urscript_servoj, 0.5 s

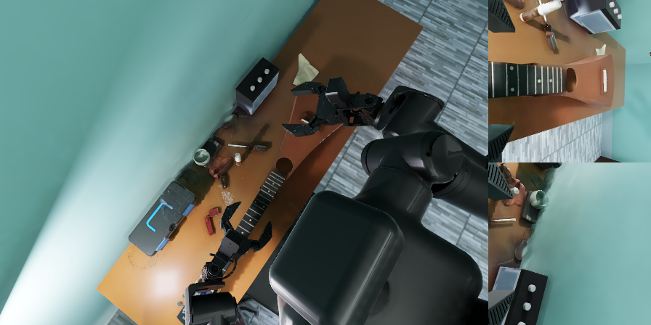R joints 69 -9 -46 -159 -35 34 27, 266 -332 262, 78 24 -57, 28 -96 -3, 108. L joints 11 48 -38 -127 4 17 -41, 177 -40 131, -1 -86 -50, -100 2 -1, 108. Camera 192 13 1041, 11 -18 -98, -85 -53 0
servoj([1.1971, -0.1582, -0.8095, -2.7697, -0.6065, 0.5909, 0.4629]) # right
rq_move(0) # right
servoj([0.1869, 0.8292, -0.6719, -2.2212, 0.0768, 0.2907, -0.7102]) # left
rq_move(0) # left

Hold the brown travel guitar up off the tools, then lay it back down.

servoj([0.1333, 0.6964, -0.7717, -1.9994, -0.0069, 0.1848, -0.7012]) # left
rq_move(39) # left
